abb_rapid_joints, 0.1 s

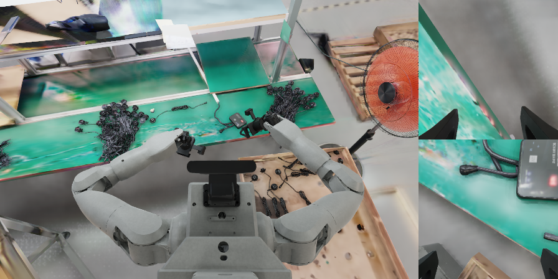R joints -46 -51 60 93 -66 -53 12, 637 -171 118, 29 50 -81, 64 -73 -22, 89. L joints 50 54 -68 -116 -26 37 80, 496 158 144, 16 -5 -99, -92 34 -17, 55. Camera -94 17 1286, 50 2 -87, 0 -100 -3
T_ROB_R: MoveAbsJ [-45.8,-51.3,60.0,92.8,-66.4,-52.5,11.5], vmax, fine, tool0;
T_ROB_R: g_MoveTo 89.4;
T_ROB_L: MoveAbsJ [50.3,54.3,-67.7,-115.9,-25.7,37.5,80.2], vmax, fine, tool0;
T_ROB_L: g_MoveTo 55.3;

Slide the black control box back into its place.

T_ROB_R: MoveAbsJ [-62.4,-43.4,77.5,80.9,-76.7,-53.7,3.5], vmax, fine, tool0;
T_ROB_L: g_MoveTo 56.3;
